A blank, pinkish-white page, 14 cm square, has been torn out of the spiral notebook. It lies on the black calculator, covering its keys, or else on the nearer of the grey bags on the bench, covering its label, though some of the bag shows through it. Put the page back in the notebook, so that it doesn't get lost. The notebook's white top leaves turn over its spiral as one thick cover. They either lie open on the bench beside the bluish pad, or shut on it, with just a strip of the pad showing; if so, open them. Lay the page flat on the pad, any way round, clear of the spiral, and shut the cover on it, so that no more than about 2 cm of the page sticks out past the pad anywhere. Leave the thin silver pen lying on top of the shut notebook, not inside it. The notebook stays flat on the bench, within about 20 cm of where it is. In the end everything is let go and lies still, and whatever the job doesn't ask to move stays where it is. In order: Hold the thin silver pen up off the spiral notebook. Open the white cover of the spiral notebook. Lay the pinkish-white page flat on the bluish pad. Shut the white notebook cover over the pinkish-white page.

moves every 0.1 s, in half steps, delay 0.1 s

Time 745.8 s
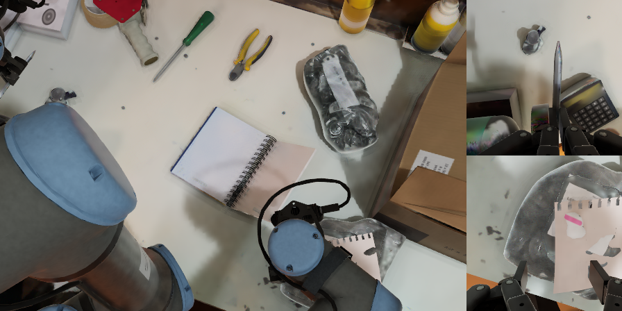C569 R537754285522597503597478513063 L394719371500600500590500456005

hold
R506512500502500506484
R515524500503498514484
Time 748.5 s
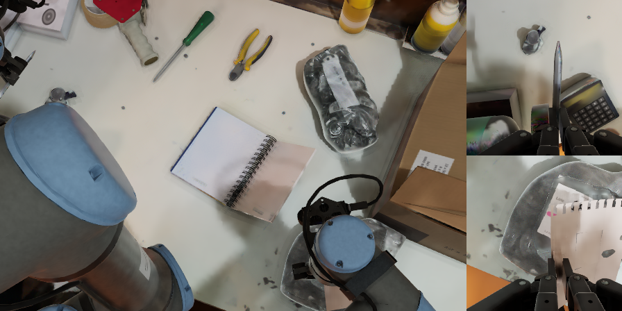C569 R543743287503600502599496513008 L394719371500600500590500456005

R479382540496522510492
R457392571498536505492
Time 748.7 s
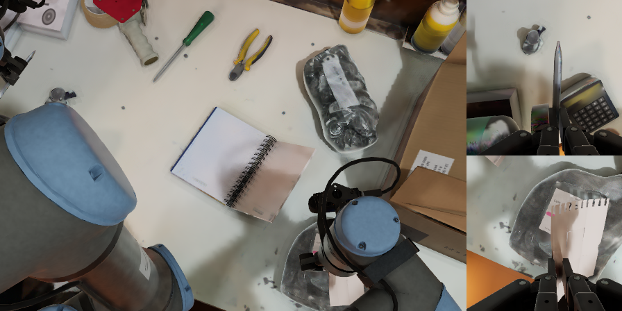C569 R540733291501600500600499505008 L394719371500600500590500456005

R447404588499542503492
R437438613500546500492
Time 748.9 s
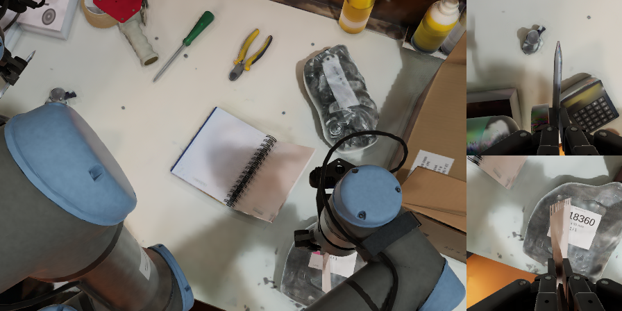C569 R536726297500600500600500495008 L394719371500600500590500456005

R435462623500544500492
R435494633500540500492
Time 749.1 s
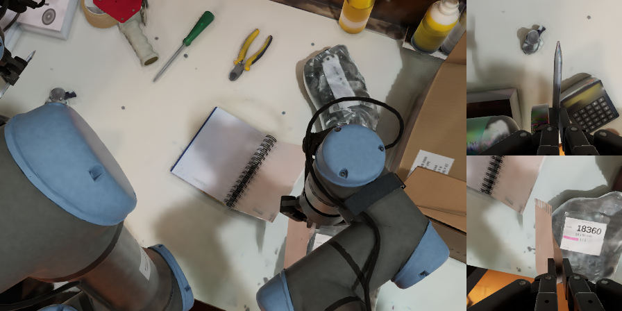C569 R530722308500600500598500480008 L394719371500600500590500456005

R437506635500538500492
R438530632500536500492
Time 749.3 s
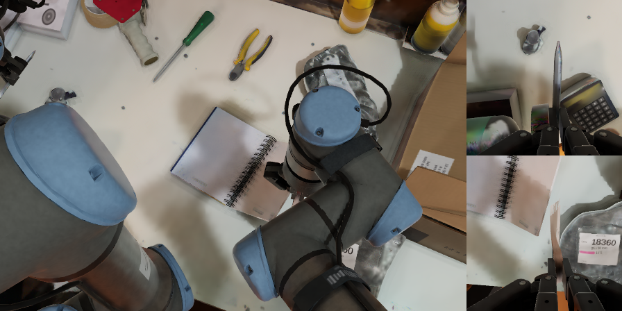C569 R524722321500600500595500469008 L394719371500600500590500456005

R439542629500536500492
R445570610500528500492
